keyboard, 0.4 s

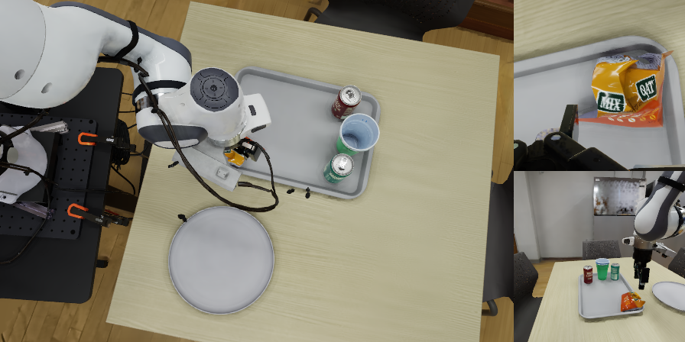R -57 860 234, 1 100 1, -89 0 45, 86. Camera 985, 1 98 20, 100 -1 0

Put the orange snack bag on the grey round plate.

> a1 f55 w1 q1
